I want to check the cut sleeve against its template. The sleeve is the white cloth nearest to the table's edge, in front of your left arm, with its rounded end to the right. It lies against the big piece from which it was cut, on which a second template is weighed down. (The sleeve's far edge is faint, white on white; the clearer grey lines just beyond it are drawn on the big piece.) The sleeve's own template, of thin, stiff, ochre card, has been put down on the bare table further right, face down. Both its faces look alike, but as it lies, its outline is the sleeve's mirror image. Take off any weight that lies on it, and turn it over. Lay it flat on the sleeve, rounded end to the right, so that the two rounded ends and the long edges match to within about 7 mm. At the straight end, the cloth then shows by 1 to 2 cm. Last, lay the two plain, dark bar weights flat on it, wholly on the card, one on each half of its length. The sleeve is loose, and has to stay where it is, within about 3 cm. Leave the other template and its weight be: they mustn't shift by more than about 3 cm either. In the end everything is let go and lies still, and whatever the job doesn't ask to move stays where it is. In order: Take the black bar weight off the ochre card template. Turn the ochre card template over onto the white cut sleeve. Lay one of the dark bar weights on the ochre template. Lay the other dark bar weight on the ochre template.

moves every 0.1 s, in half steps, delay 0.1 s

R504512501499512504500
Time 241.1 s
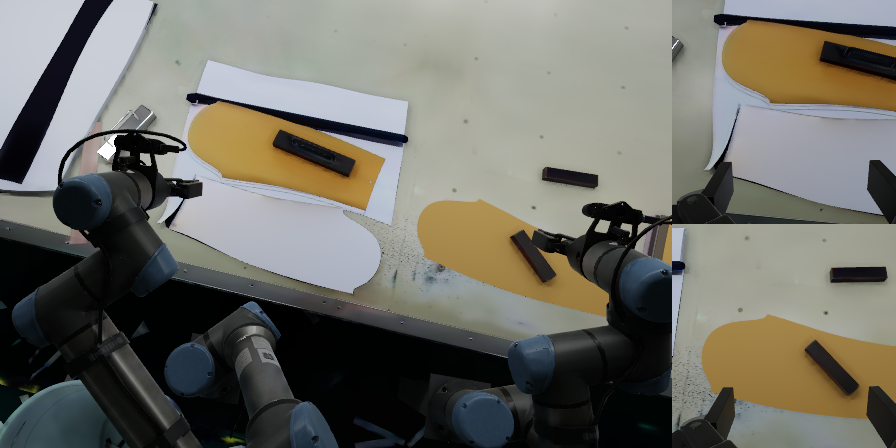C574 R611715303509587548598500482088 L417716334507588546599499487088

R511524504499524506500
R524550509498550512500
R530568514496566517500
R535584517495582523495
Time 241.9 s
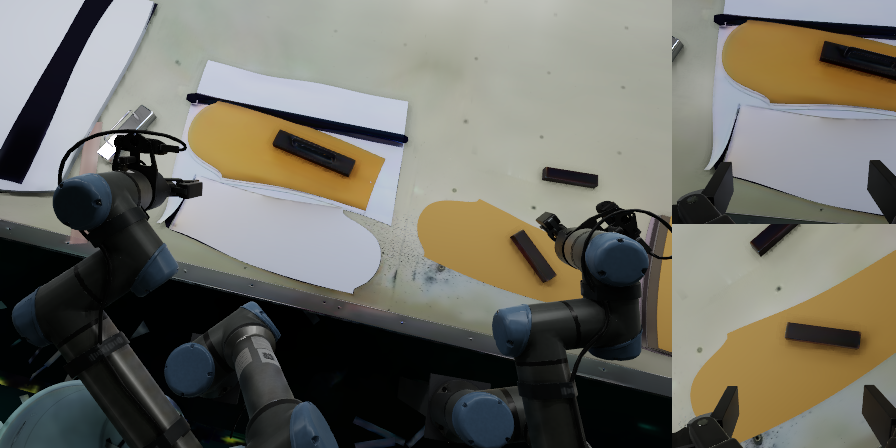C574 R620736307521592532558514420082 L417716334507588546599499487088

R539592516496590525500
R537592517496590525495
R539592516495588523500
R537590515495588523495
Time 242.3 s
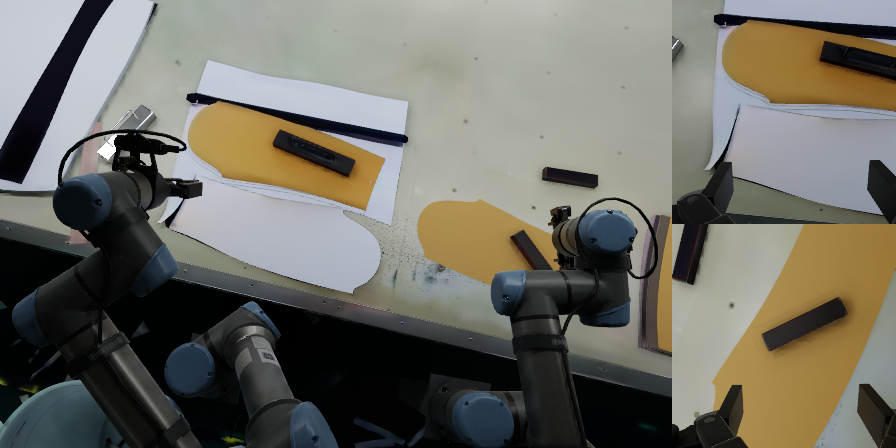C574 R627753310520596517503517401077 L417716334507588546599499487088

R537590517495588523500
R535590517498590525495
R537590519498588525500
R533580515497582523500
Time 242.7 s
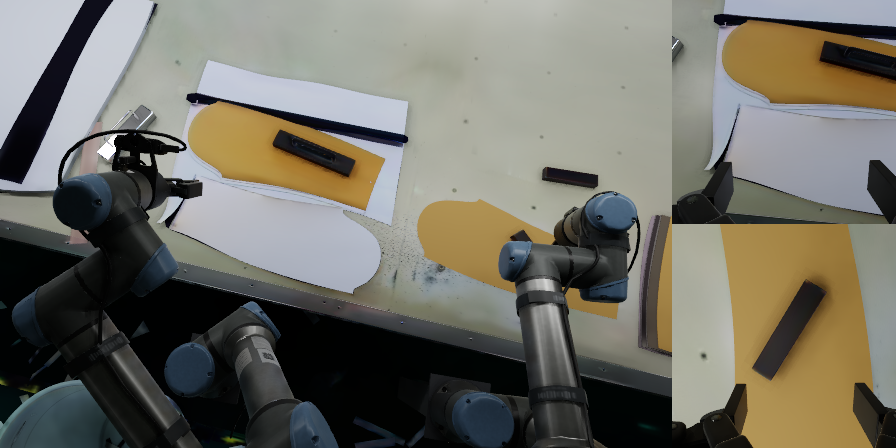C574 R634769313512599505448510415072 L417716334507588546599499487088

R531574516495574521500
R522552511496552515500
R516538510498536510500
R507516505501516504500
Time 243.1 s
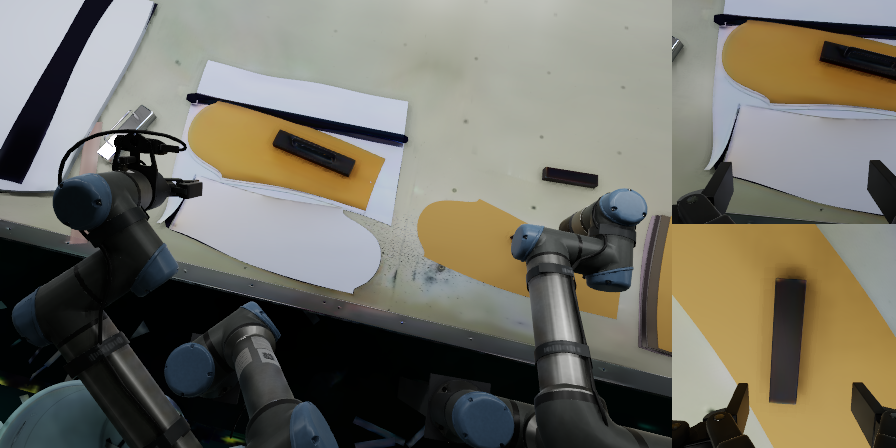C574 R639782316500600500416500446070 L417716334507588546599499487088

R503508504500508502500
R500500500
hold
hold
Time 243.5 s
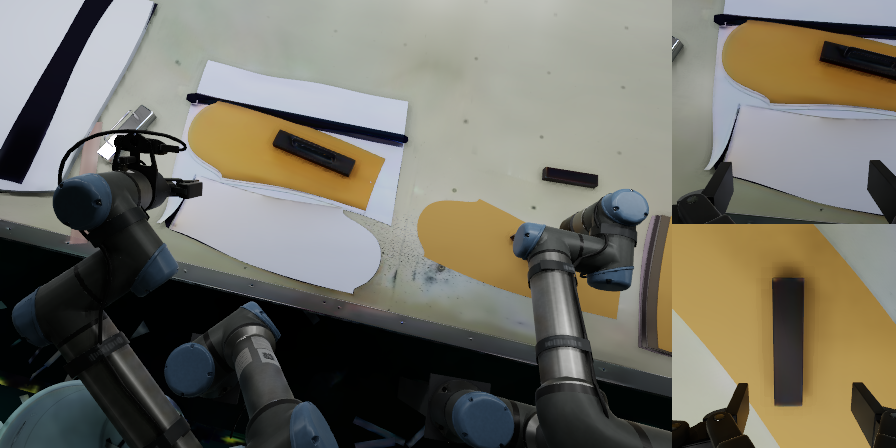C574 R639783316499600500414499449070 L417716334507588546599499487088

R502518502
R504536501
R507580503
R509608503
R507616503
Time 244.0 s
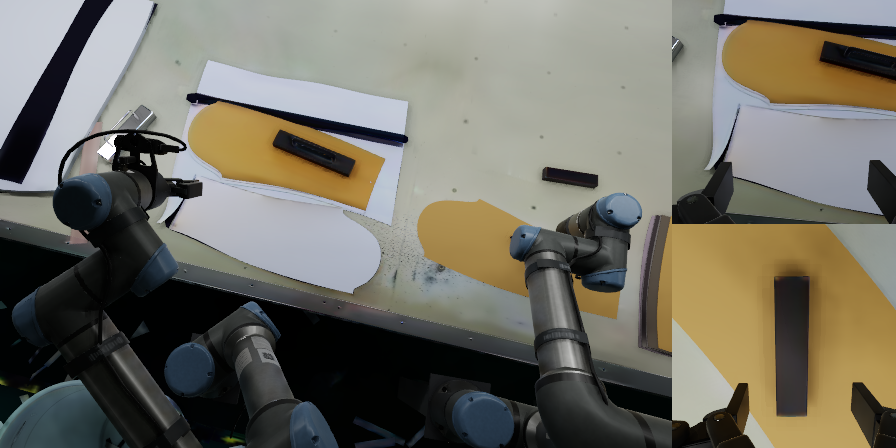C574 R640795317499600500414499449070 L417716334507588546599499487088

R504600501
R502578500
R502566500
R500544500
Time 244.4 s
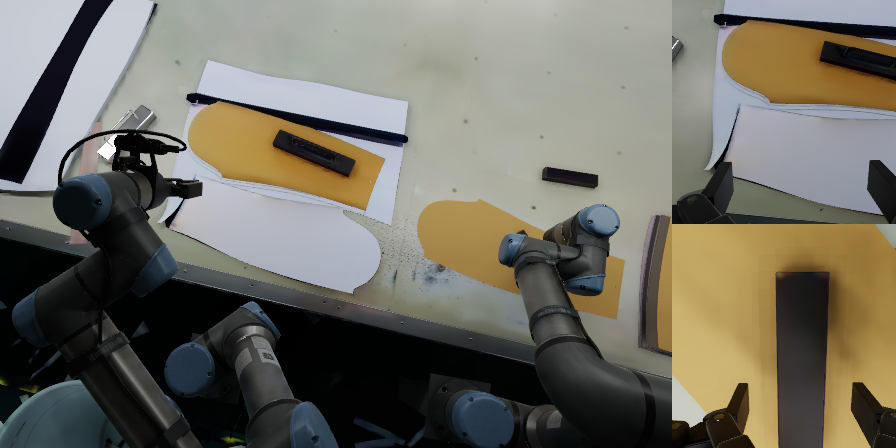C574 R641809317499600500414499449070 L417716334507588546599499487088

R500532500
R500514498500500500460
R500508498500500500460
R500502498500500500460
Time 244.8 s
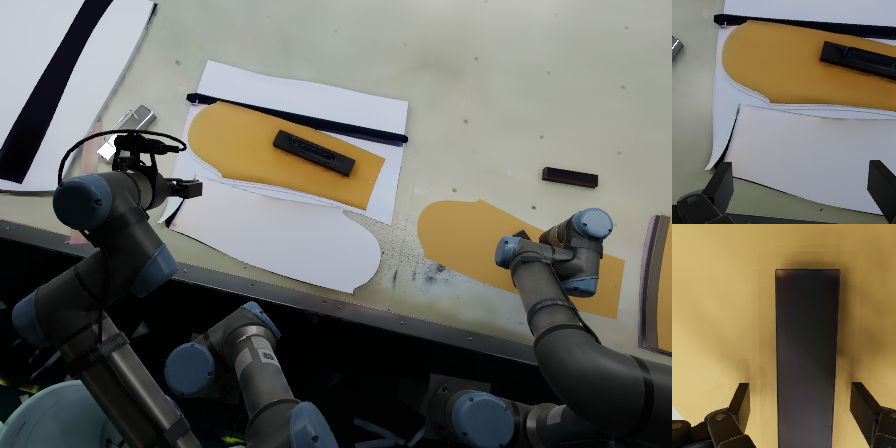C574 R641814317499600500414499449053 L417716334507588546599499487088

R500500500500500500460
R500500500500500498463
R500500500500500498463
R502500500500500500463
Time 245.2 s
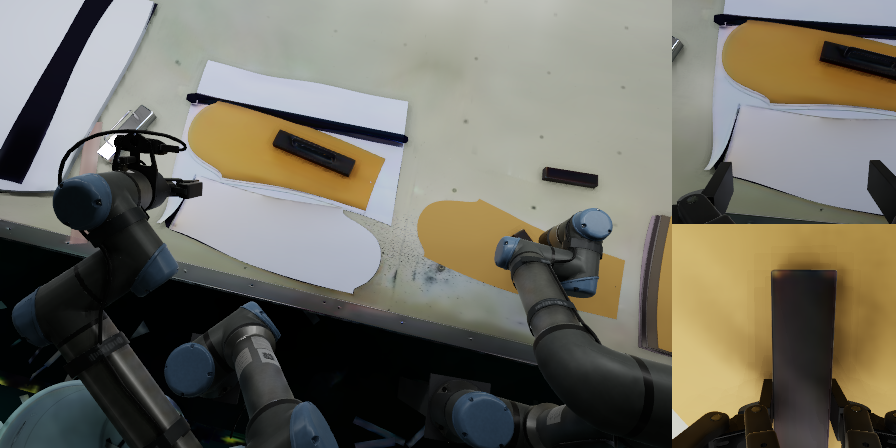C574 R641814317499600500414499449037 L417716334507588546599499487088

hold
hold
hold
hold
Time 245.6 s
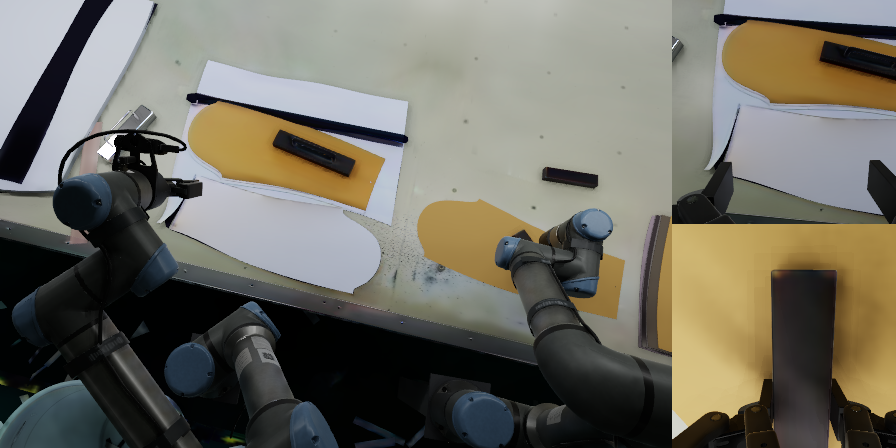C574 R641814317499600500414499449037 L417716334507588546599499487088

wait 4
R500480500
R500462500
R502436524500490500490
R505428546502480500490
R508446582502462500490
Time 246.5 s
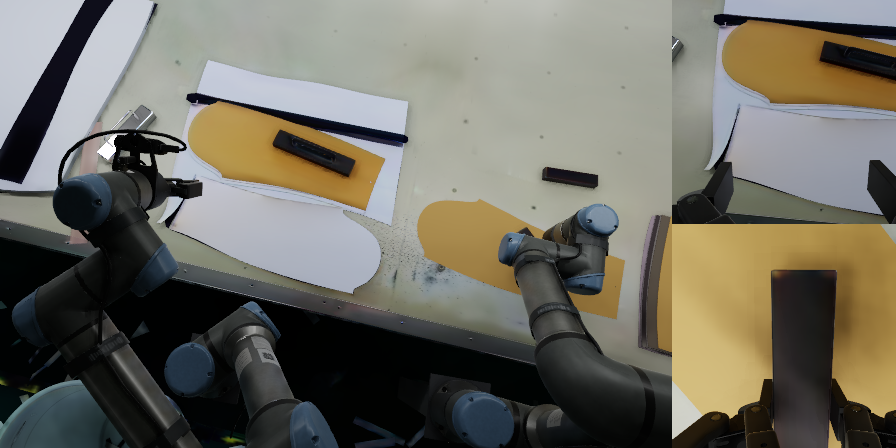C574 R641807319499600499416499446037 L417716334507588546599499487088

R510474596502452500490
R509498616500444500490
R511504616500444500490
R508526598500452500490
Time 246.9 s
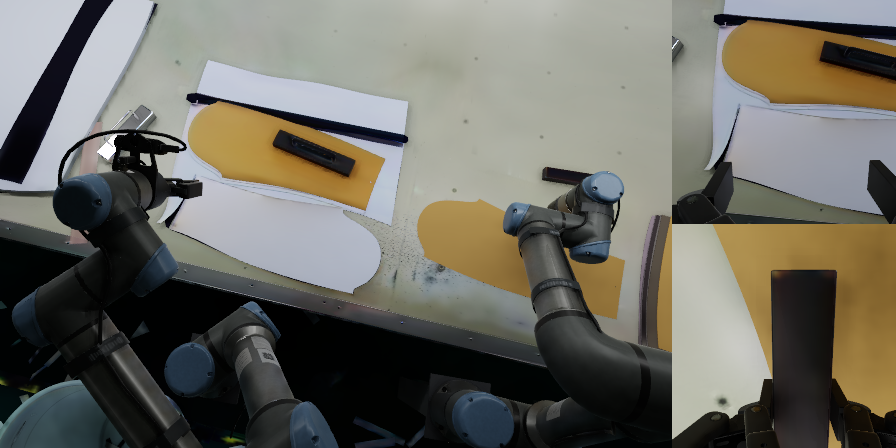C574 R643803339499600500439499421037 L417716334507588546599499487088

R507546576500462500490
R502554538500480500490
R503544520502492500490
R500530500
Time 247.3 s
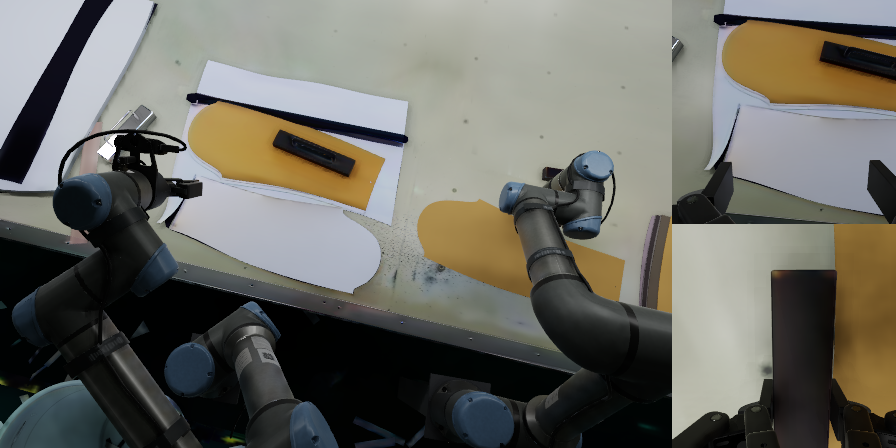C574 R644811349499600500453499412037 L417716334507588546599499487088

R500522500
R500512500
R500510500
R500506500
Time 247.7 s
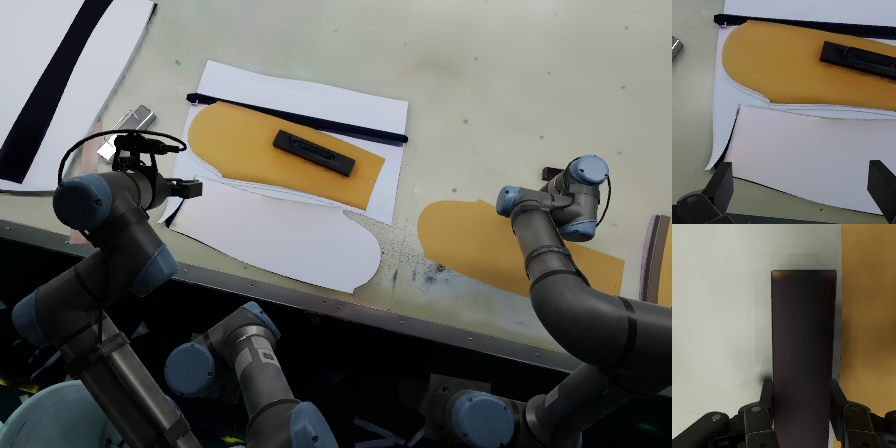C574 R644814349499600500453500412037 L417716334507588546599499487088

hold
hold
hold
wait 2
R500500498500500500514
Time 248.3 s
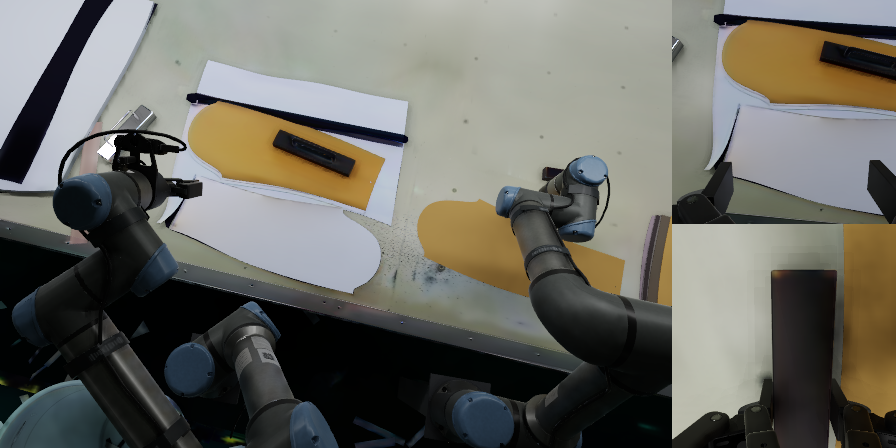C574 R644814349499600500453500412037 L417716334507588546599499487088

hold
hold
R500500500498500500496
R500500500500500500489
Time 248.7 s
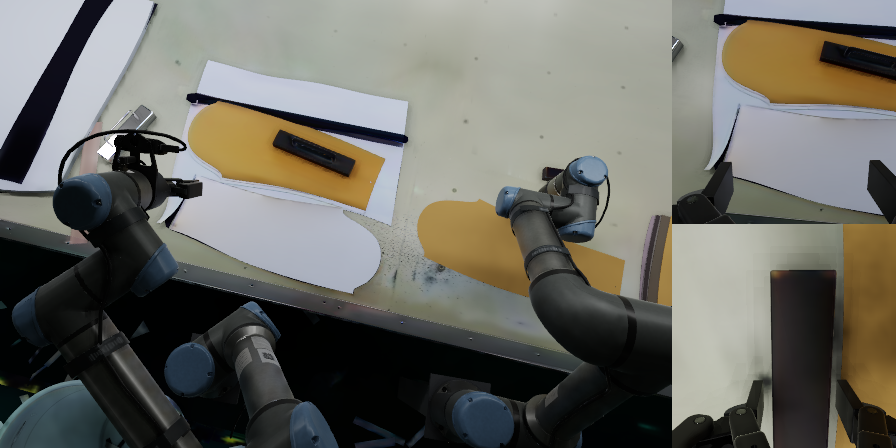C574 R644815349499600500453500412051 L417716334507588546599499487088

R500500500500500500490
hold
hold
hold
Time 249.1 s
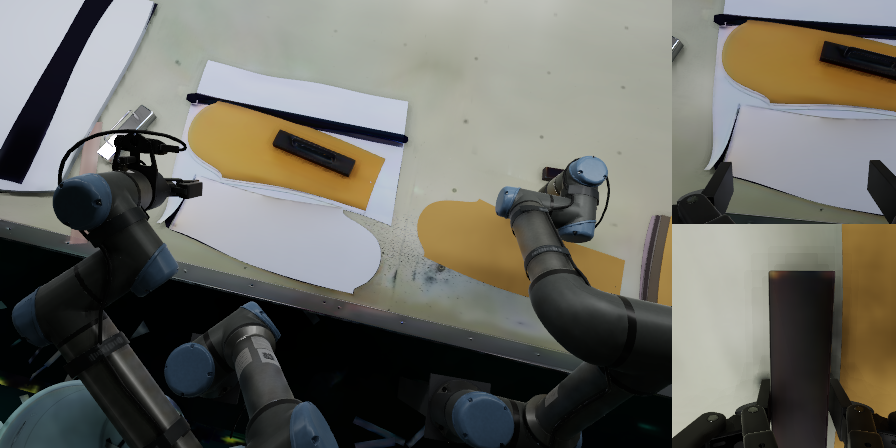C574 R644815348499600500453500412040 L417716334507588546599499487088

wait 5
R499500494
R496500486
R492500471
R490500461
R484500444500496500500
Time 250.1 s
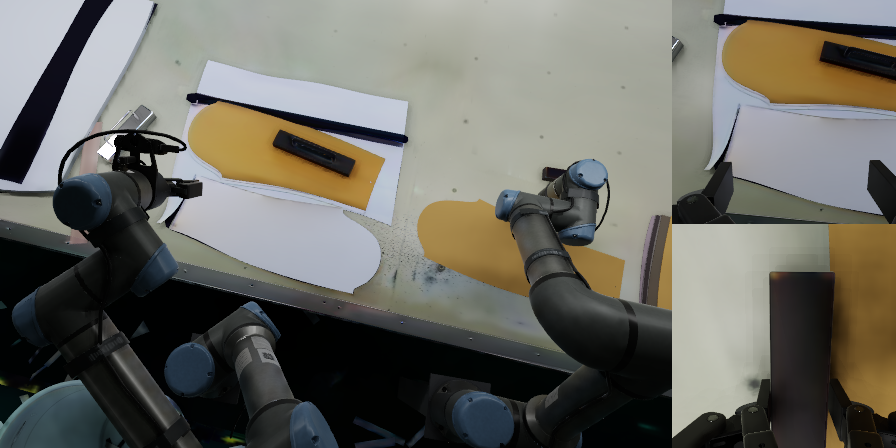C574 R643814344499600500453500412040 L417716334507588546599499487088

R482502434500492500500
R479502424500490500500
R479502426500490500500
R477500425500490500500
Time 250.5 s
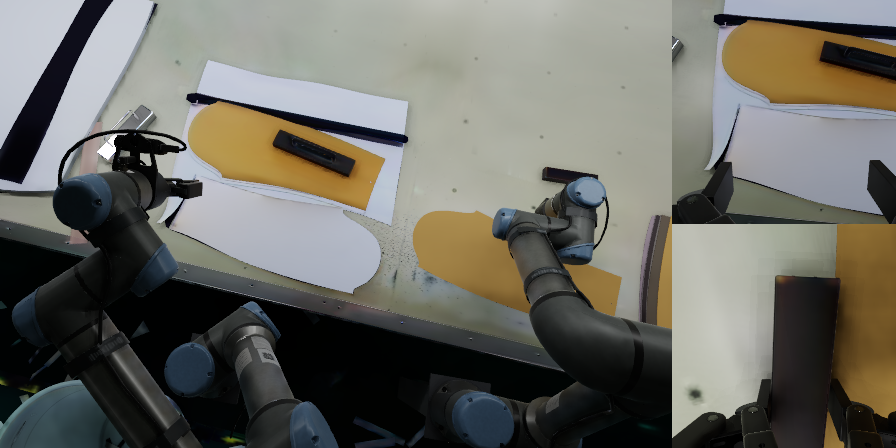C574 R639814332499600500457500410040 L417716334507588546599499487088

R479502424498490500500
R479502424498490500500
R479502426500490500500
R479500428500492500500
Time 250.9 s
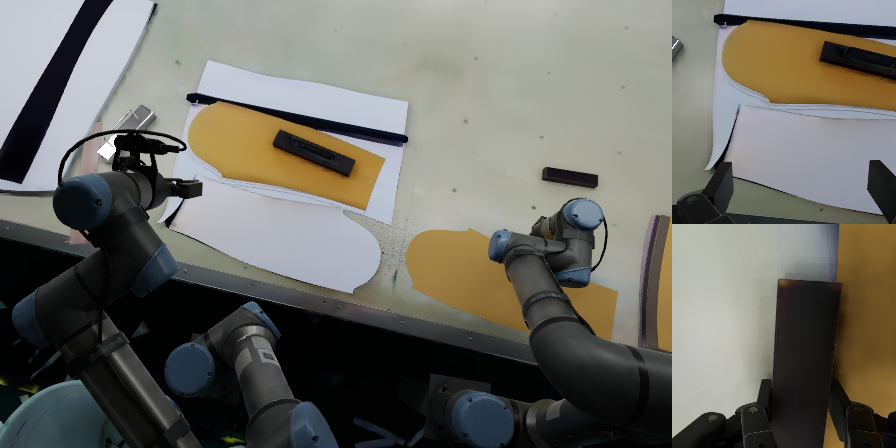C574 R636814320499600500462499407040 L417716334507588546599499487088

R480500430500492500500
R479502426500494500500
R478502420500494500500
R478502422
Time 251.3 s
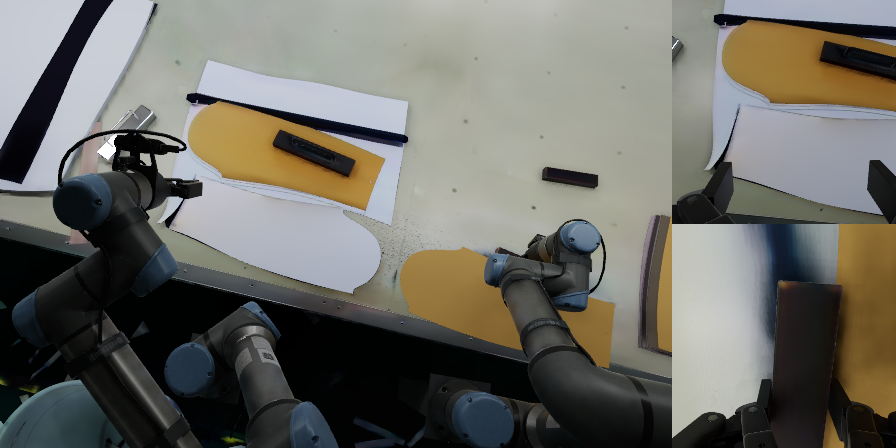C574 R632814307499600500467500406040 L417716334507588546599499487088

R479500428
R483502440
R486502449
R489502465
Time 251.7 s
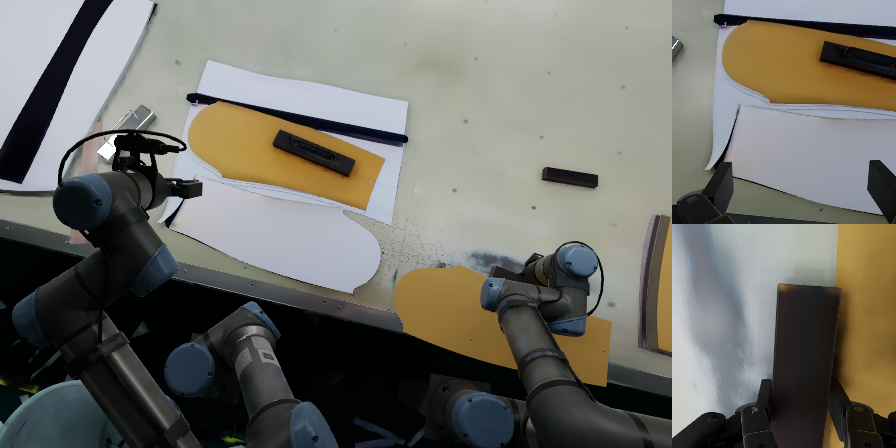C574 R629814294499600500468500405040 L417716334507588546599499487088

R492502475
R496502488
R499502492
hold
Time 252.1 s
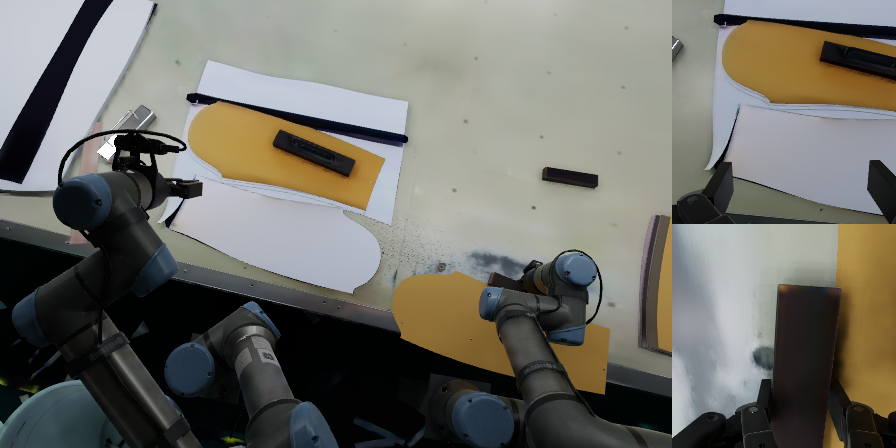C574 R628814291499600500468500405040 L417716334507588546599499487088

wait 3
R500484498
R500468500
R500434500500498502511
R502414498500498502511
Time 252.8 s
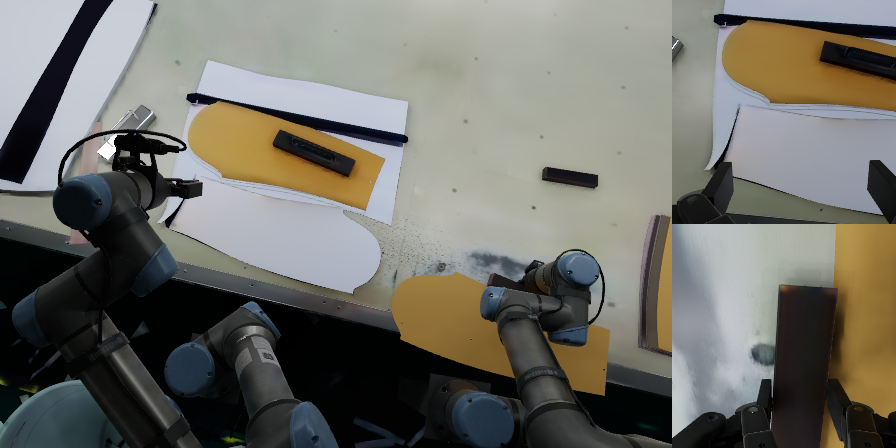C574 R628811290499600499468499405041 L417716334507588546599499487088

R499422456502488516511
R499450415504482530500
R497482371505472546500
R497494359505470550500
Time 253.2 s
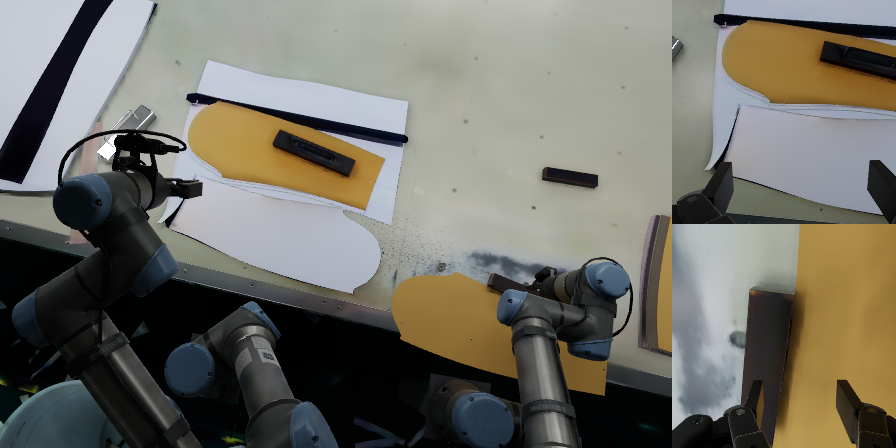C574 R628799280487599500476497403052 L417716334507588546599499487088

R493502357511470549500
R490500368517472546500
R481500388528478540500
R477500400534482535500
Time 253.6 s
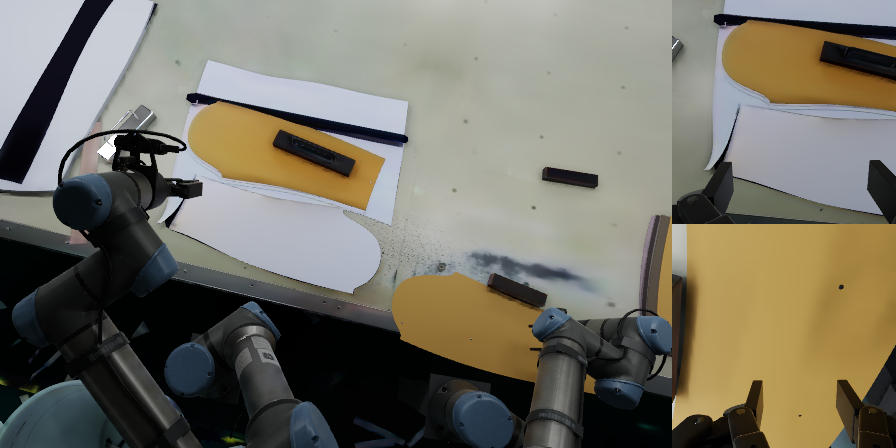C574 R626798252454589503497502400052 L417716334507588546599499487088

R470500420545490530500
R467498430549494529500
R463498443556500524500
R464498451558504520500
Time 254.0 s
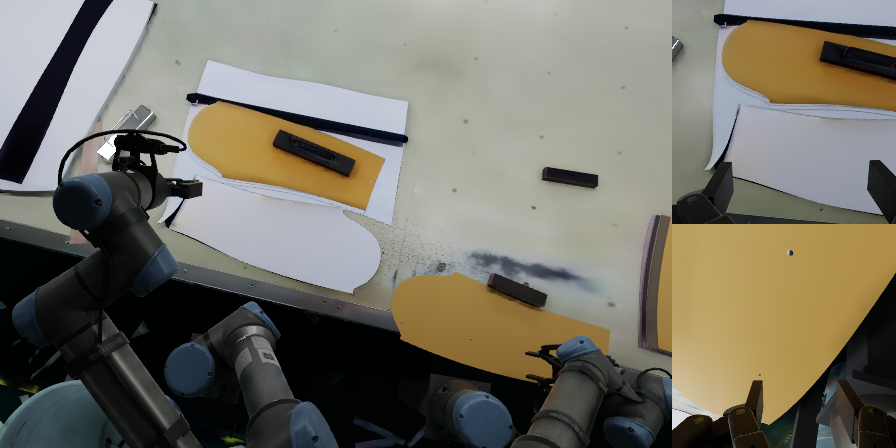C574 R620798240440577523499528404052 L417716334507588546599499487088

R469498458560510509500
R476498463559512503500
R485498470556516494500
R491498477553518490500
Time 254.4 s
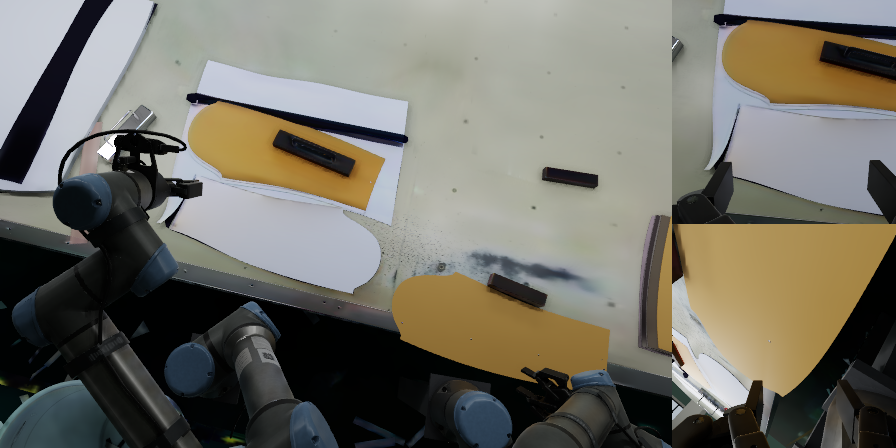C574 R615798232438559552492561421052 L417716334507588546599499487088

R497500482550524482500
R502500486550528480500
R504500487547530477495
R507502491547528477495
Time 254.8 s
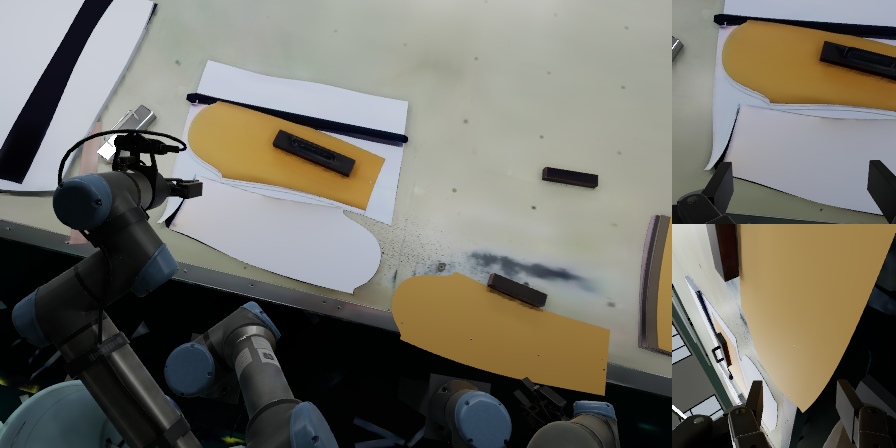C574 R615798229456541580490586450052 L417716334507588546599499487088

R505508491541526478494
R505512493540522482500
R499532494542520484500
R497552494546516483500
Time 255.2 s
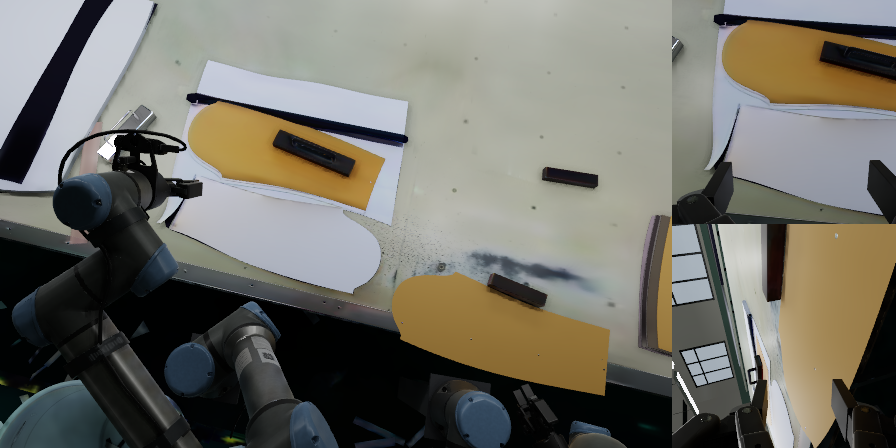C574 R615800228473522594496597476046 L417716334507588546599499487088

R493572497539508490500
R492578499530500496500
R492562501520496499500
R494544501514496498500
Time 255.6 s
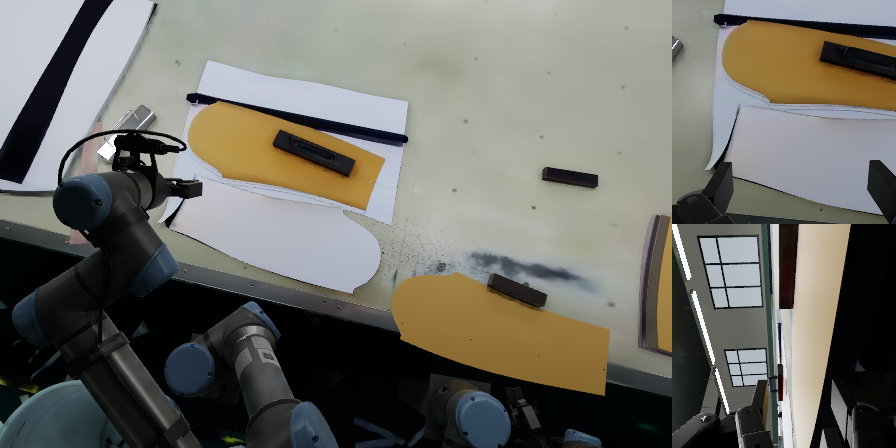C574 R614813228477503597500600497046 L417716334507588546599499487088

R498520500506498499500
R498510500
hold
hold
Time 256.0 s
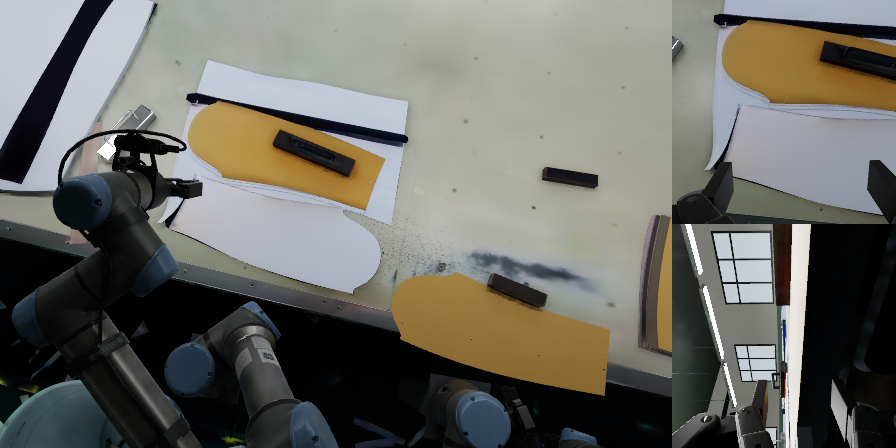C574 R614815228476501597500600500046 L417716334507588546599499487088

hold
R501500508
R503500518
R505500536500500500490
R505500546500500500490
R505500546500500500487
